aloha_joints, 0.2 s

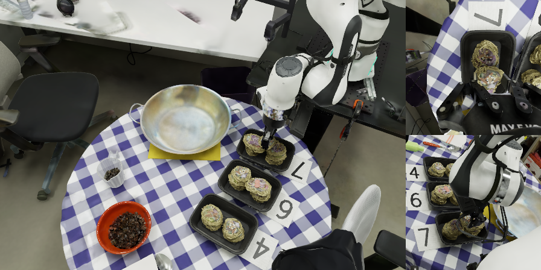R joints -20 33 -1 -146 1 178 67, 387 -152 93, -2 1 -100, 100 4 -2, 55. Camera 1042 -60 958, -53 -28 -80, -47 88 0
[-0.346, 0.569, -0.025, -2.543, 0.014, 3.099, 1.161, 0.62]

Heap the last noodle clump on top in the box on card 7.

[-0.350, 0.578, -0.028, -2.553, 0.008, 3.132, 1.151, 0.18]
